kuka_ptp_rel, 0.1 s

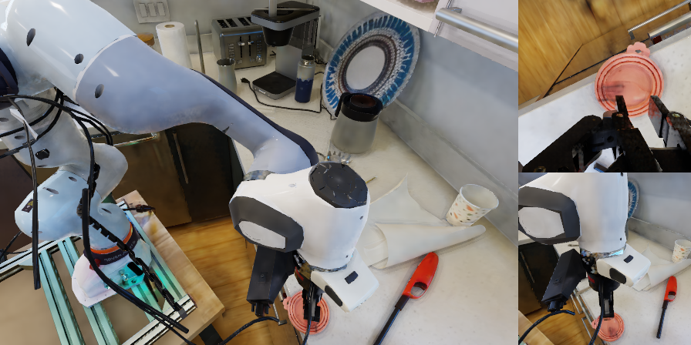R joints -59 1 -4 -126 1 128 -12, 251 -481 87, 1 -2 -100, 79 61 0, 28. Camera 38 -571 658, 46 53 -71, 75 -66 0

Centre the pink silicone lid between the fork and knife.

PTP_REL {A1 -1.49, A2 0.04, A3 1.35, A4 0.01, A5 -0.24, A6 0.07, A7 0.19}
GRIP(28.2)
